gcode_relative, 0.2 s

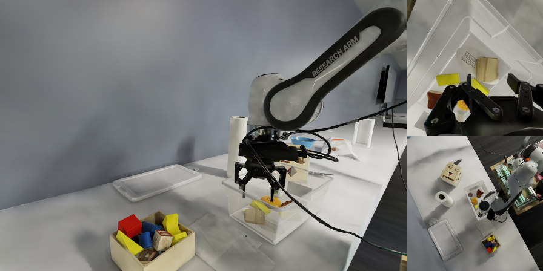R 420 109 76, 0 0 -100, 82 58 0, 74. Camera 135 594 359, 72 -67 -19, -67 -74 3

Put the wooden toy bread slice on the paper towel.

G91 G1 X0.4 Y0.7 Z-2.4 A0.0 B0.0 C0.2 S74.1
